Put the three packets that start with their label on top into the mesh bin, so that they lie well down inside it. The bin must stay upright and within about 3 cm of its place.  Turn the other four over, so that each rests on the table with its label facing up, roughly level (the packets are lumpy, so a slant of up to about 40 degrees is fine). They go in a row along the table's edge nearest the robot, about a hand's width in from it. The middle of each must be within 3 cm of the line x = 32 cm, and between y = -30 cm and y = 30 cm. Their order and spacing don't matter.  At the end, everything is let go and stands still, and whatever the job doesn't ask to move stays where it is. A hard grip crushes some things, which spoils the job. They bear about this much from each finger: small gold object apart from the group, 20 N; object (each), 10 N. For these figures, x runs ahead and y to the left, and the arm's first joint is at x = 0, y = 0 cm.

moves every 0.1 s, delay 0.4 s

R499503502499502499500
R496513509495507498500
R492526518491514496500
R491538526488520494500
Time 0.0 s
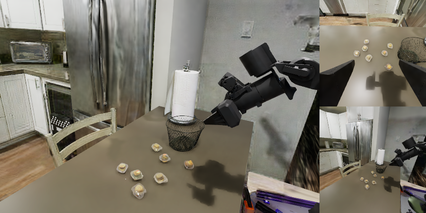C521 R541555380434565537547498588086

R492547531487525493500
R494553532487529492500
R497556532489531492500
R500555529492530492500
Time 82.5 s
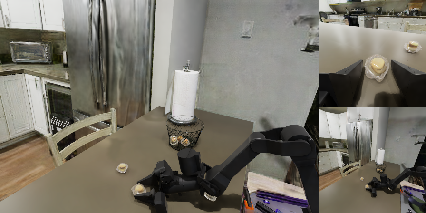C521 R488620372404528504504499600057

R500500500500500500495
R500500500500500500495
R500501500500500500495
R500500500500500500495
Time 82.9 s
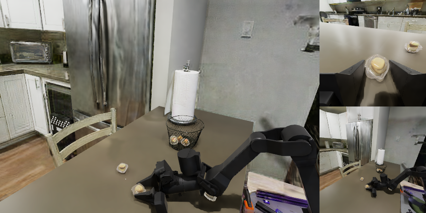C521 R488619372404527504504499600041

R500500501500500500495
R500500500500500500495
R500500500500500500495
R500500500500500500495
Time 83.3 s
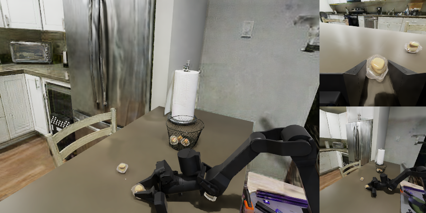C521 R488619372404527504504499600036

R500500499500500500495
R500500500500500500508
hold
hold
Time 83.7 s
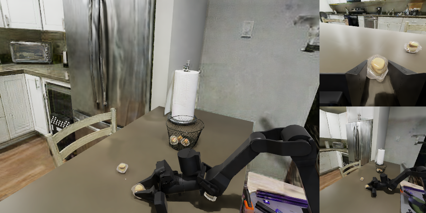C521 R488619372404527504504499600034

hold
R500500499501500500500
R501498498505499499500
R503494498510499498500
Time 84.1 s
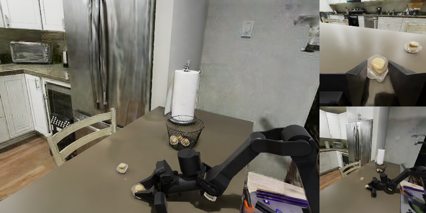C521 R488619372404527504504499600033

R505491496514499496500
R506488494518498495500
R508486494521498494500
R510485493524497493500
R512485492526496493500
R514485492527495492500
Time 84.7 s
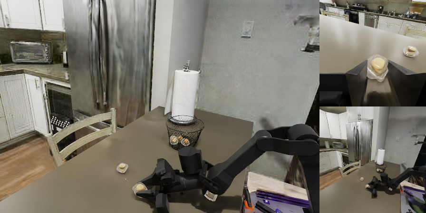C521 R490616370405531507501481598033

R516486492528495491500
R518486491527494490500
R519487492526494490500
R519489493525494490500
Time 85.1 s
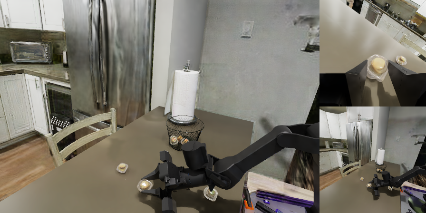C521 R495610367408537513491449586033

R518490494523494491500
R517491495520494492500
R515493496516495493500
R511495497512497495500
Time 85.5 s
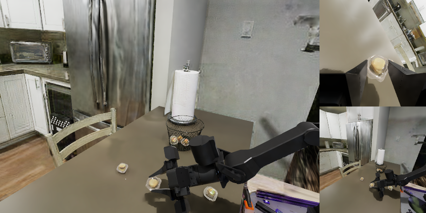C521 R501605365412544518477427564033

R507497499507498497500
R503498499503499499500
hold
hold
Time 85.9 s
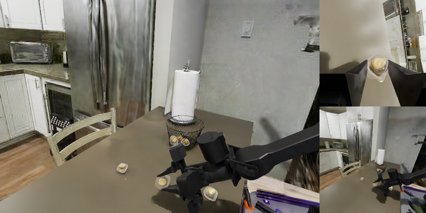C521 R508602363416548523463416540033

hold
hold
R500500500501500500500
R501501500503499499500
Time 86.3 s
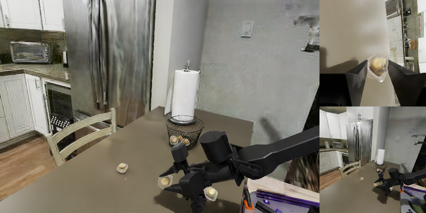C521 R508601362416549524462415537033

R503501499506497498500
R505503499509495497500
R506504498512493496500
R507504498514492495500
R508504497516491494500
R510505497518490494500
R511506497520489494500
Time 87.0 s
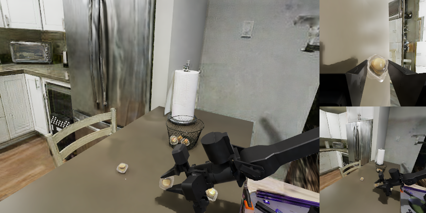C521 R510602362416549524456414525033

R511507497521489493500
R512507496522488492500
R512508496523487492500
R513509496524486492500
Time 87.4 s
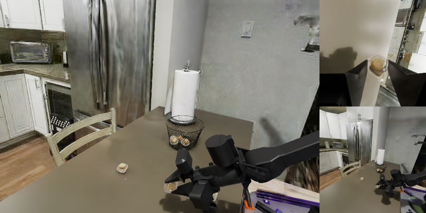C521 R514604360417551523447415497033

R513509497524486492500
R513509496523486492500
R513508497523486492500
R513509497523486492500
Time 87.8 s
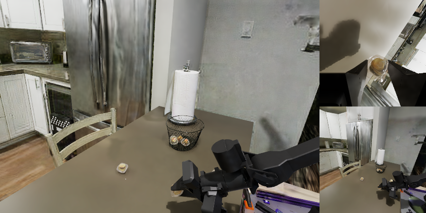C521 R518607359418552524443426466033

R512509497523486492500
R512508497521486492500
R511507497520487493500
R510508497518488493500
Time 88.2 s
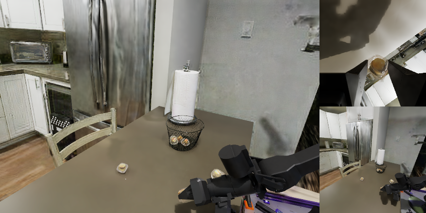C521 R524611357419554524447452430033

R509507497517489494500
R508506498515491495500
R507505498512492496500
R506504499510493497500
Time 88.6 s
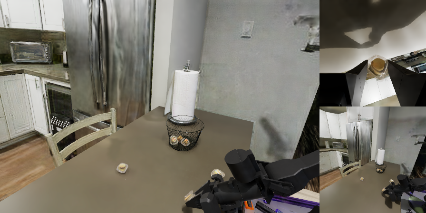C521 R529614356421556524459478412033

R504503499507495498500
R502502499504497498500
hold
hold
